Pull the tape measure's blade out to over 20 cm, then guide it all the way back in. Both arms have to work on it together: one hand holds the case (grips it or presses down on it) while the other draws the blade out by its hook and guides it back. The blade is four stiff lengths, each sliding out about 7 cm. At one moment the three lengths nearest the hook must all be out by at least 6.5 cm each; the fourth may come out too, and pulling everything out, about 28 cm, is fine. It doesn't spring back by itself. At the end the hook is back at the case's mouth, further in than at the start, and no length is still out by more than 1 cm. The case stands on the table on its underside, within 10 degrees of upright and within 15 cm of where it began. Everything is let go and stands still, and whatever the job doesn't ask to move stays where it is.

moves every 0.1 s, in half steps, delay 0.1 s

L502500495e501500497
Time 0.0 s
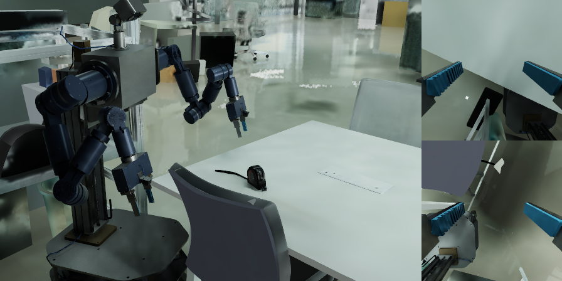C520 R446688601526596489465499406092e388667589 L538690795525596490468499405092e490668835

L506504481499504503500e507498489
L513508459497510503500e511496477
L520510437497514503500e517494464
L525508416497518503500e523488451
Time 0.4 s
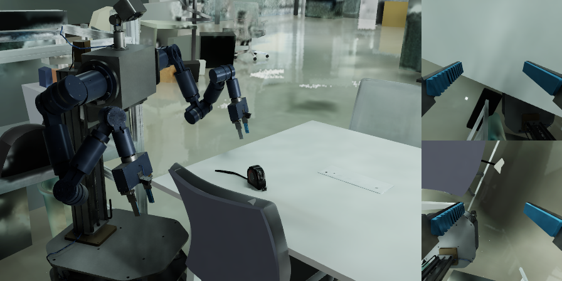C520 R446688601526596489465499406092e388667589 L541691789523597488464496407092e491668831

L525506399495522504500e526484444
L527506386492524503500e528478437
L523502377494526502500e528472430
L519498370496528501500e530464423
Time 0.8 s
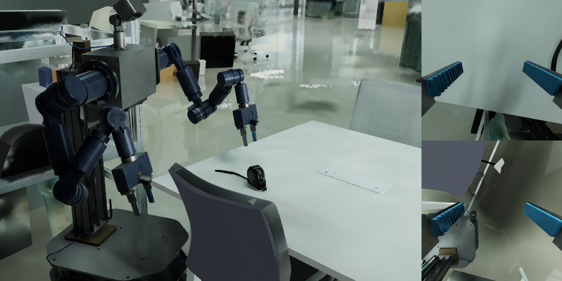C520 R446688601526596489465499406092e388667589 L547693766518596480449492414092e497663818

L517492364496530499500e527458422
L510488364496530499500e524452421
L505484366497530497500e521446422
L501480374500530494500e517444424
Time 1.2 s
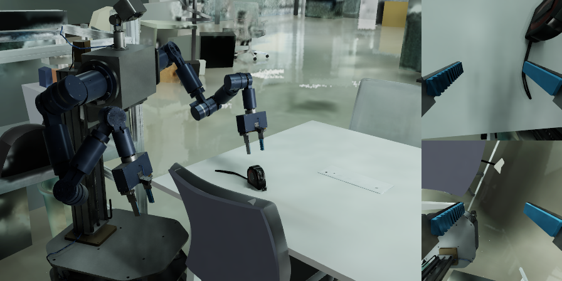C520 R446688601526596489465499406092e388667589 L549691736513596474432489428092e502654801

L498480384502528493500e512440428
L496478395502526493500e508440433
L493478409502524493500e502444442
L491480422501522491500e499450451
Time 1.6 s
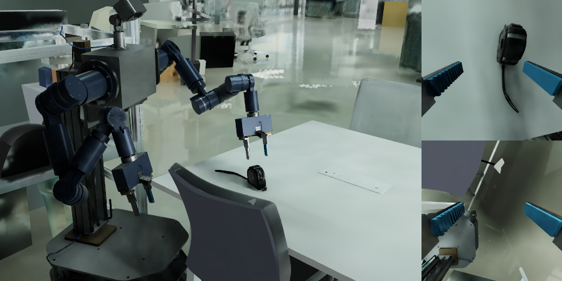C520 R446688601526596489465499406092e388667589 L548687709512595472416494445092e505641785

L492482437501518491500e498456458
L496486453502514493500e496462465
L497490467502510495500e497470474
L498496484503506497500e499482485
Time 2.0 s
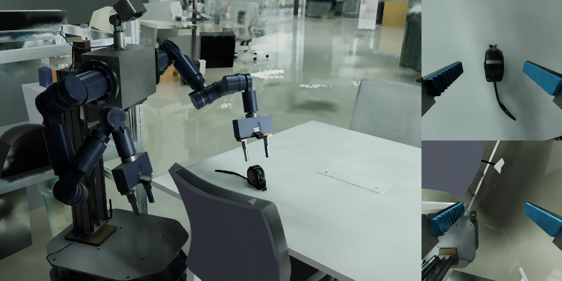C520 R446688601526596489465499406092e388667589 L547683698514595472411499454092e504633777

L501500496e501492496
hold
hold
hold
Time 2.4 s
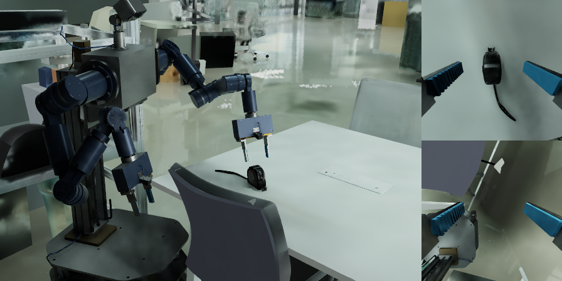C520 R446688601526596489465499406092e388667589 L547683697514595472410500455092e503632776

hold
L505540496498498501500e488516496
L510614488498492501500e465544485
L504628492503492501500e460544483
L495562498e480520490
L497510499
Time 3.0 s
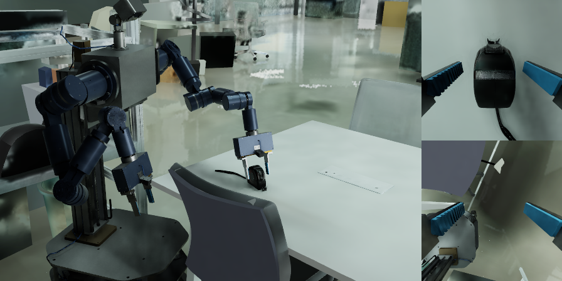C520 R446688601526596489465499406092e388667589 L548702696515595473412500452092e499637774

hold
hold
hold
R505492509506506498460 L502500499500500500460
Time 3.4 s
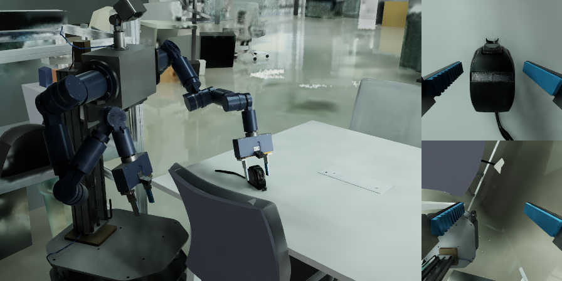C520 R446688601526596489465499406092e388666589 L548702695515595473412500452092e498638773

R510484516509512497460 L500500500500500500460
R512484517509510495464e510484481 L500500500500500500460
R512484517511510494481e504478471 L500502500500500500460
R510482516509512497493 L500500500500500500460e513498512
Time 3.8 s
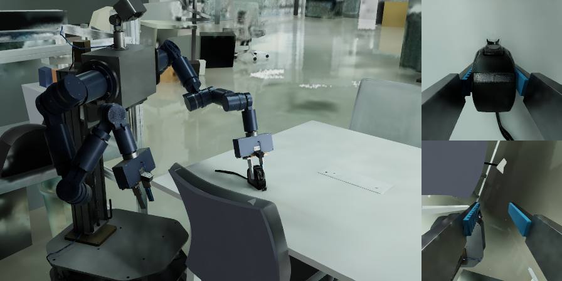C520 R448685604528596494457507410041e391665588 L548702695515595473412500452042e498637773

R510482516509510497500 L500500500500500500460e516496514
R508482516509510497500e510480480 L500500500500500500460
R509482518512512498500e508472469
R507482512508510499500
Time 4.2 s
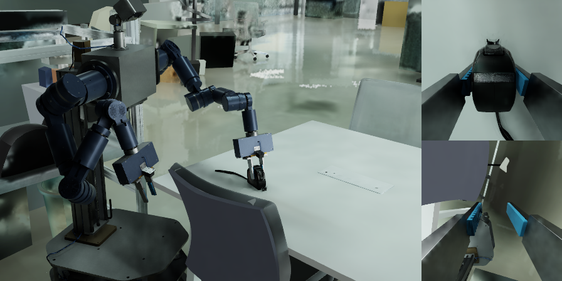C520 R450681608530595499449515415039e394662586 L548702695515595473412500452042e500637774

R507482514508510497500
R506480517510510498500e507478478 Le513496512
R504482516510510498500e499470468 Le516496514
R505482513508510497500 L496496508500514500490
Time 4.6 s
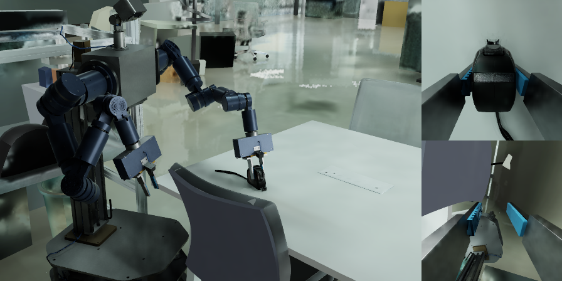C520 R451677611532595503443522421039e397658583 L548702695515595473412500452042e501636776

R504480518510510498500 L488494513500526500490
R504482516510508498500e502474476 L488496513500520500490
R501482515508510499500e496464465 L487498511500522500490
R500480511509512501500 L486500514500528500490
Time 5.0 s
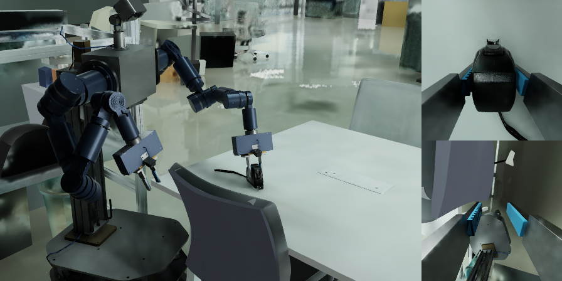C520 R452673615533594507436528428039e398654579 L545701697510595471405500469042e503638779

R502484512508508499500 L490502512500522500490
R501484515508510499500e501472478 L488502513501522502490
R498480518509512501500e502462471 L484500514501528502490
R498482511507508502500 L487502511500522500490
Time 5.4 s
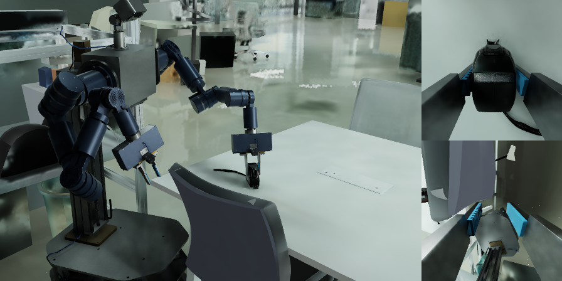C520 R452669618534593511431532435039e399650576 L543701700505595469401500486042e504639782

R498482511507508502500 L487502511500522500490
R497480514509512501500 L482502515501528502490
R498484511506508500500e500476483 L488500513501522502490
R496484512507508502500e499472479 L488500513500522500490
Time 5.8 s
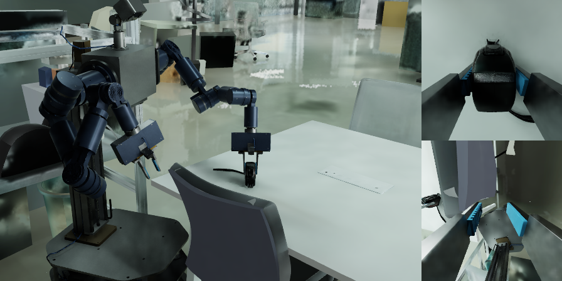C520 R452666621534593514427536442039e402646574 L541701703499595469400500505042e506639785

R494480513508512504500 L482502515500530500490
R495486510504506501500 L485502512503520501490
R495486510506508500500 L487500511503520501490
R492482513510512503500 L485500516500530500490
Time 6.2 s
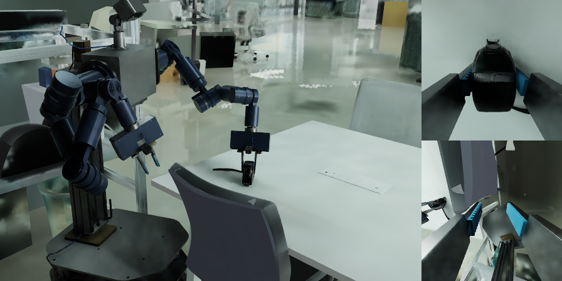C520 R451662623534593517422537450039e403642572 L538701705493595470403500523042e507639786

R493486511505506502500 L488500513500520500490
R495486508503506503500e505480492 L487502511501518502490
R493484509505510502500e505478490 L484502514501526502490
R492486507505508502500 L486500514502522499490
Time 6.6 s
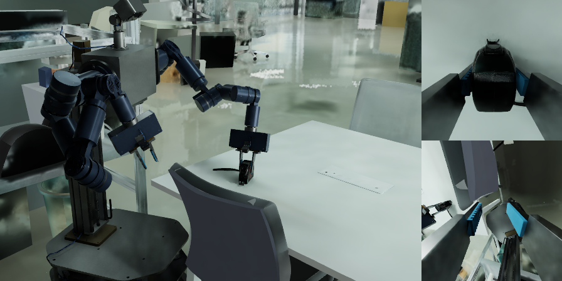C520 R449659626533593519418538457039e405639571 L536701708488595471409501541042e508638787

R492488507505508502500 L488500513502520499490
R492490507505508502500 L490502512501520502490
R492490507503506503500 L489502510501518502490
R493490505503506501500 L489500510500516500490
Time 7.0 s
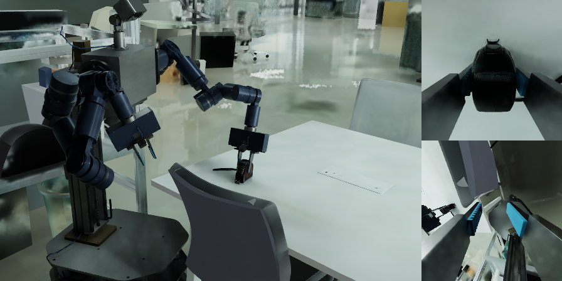C520 R447656628532592521415538464039e407636570 L533701710483595474417501555042e509637788

R496494501 L494500506502508499490
R497496503501502502500 L494502506503508501490
R495494504503504503500 L493500509501512502490
R495494504503506501500 L492500507500512500490
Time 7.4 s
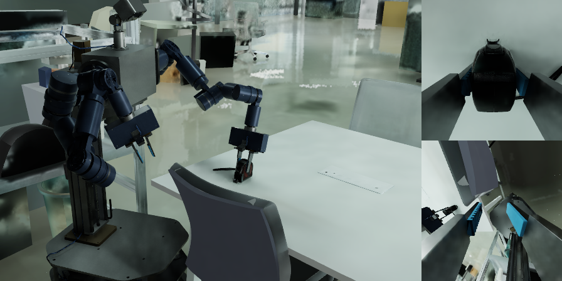C520 R446655629532592521413537467039e408634570 L533701712481595475422501562042e509636788

R494494502 L493502509502510499490
R494494502501502502500 L493502509503508501490
R494496502503504501500 L494500506501508502490
R496496501 L494500506500508500490
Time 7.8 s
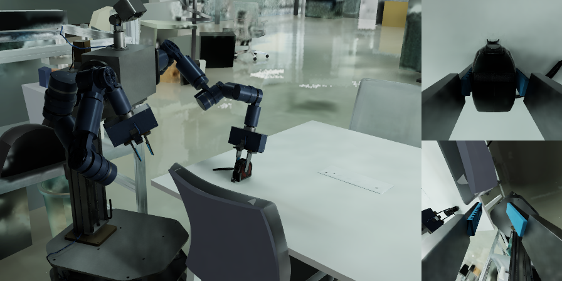C520 R445654629531593521412537471039e409633570 L531701713479595477428501569042e510635788

R496496501501502502500e511502507 L494502506502506499490
R496496501501504502500e513502506 L494502506503506501490
R497498503 L496500506501506502490
R499498503501502502500 L496500506500506500490
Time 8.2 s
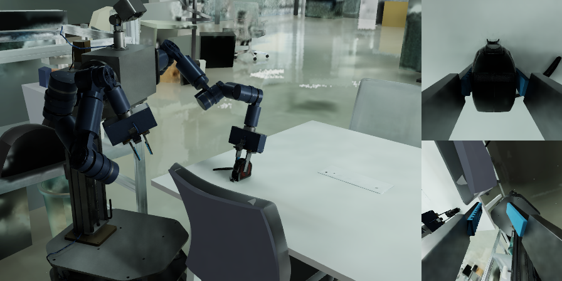C520 R444653629531593521411536473039e410632570 L531701714478595478431501573042e510635788

R496496501 L494502506502506499490
R496496501502502499500 L493502505503506501490
R498498501502504499500 L496500506501506502490
R496498501 L496500506500506500490
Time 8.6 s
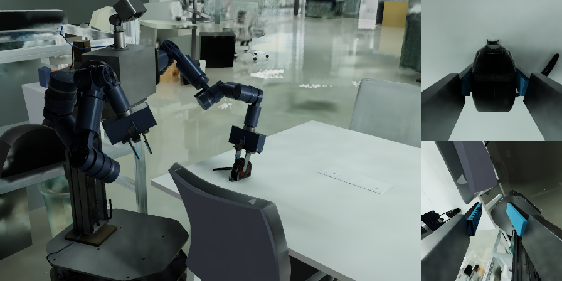C520 R444652630531593521410536475039e410632570 L530701714477595479435501576042e510634787

R496496501501502502500 L496500506502506499490
R496496501 L494502506503506501490
R496498501501502502500 L494502506501506502490
L496500506
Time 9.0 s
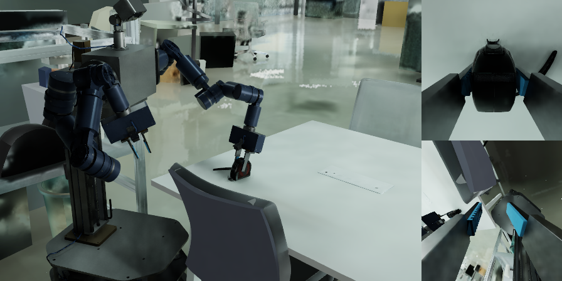C520 R443652630531593521409535477039e410631570 L529701715476595480438501579042e510634787

hold
hold
hold
hold
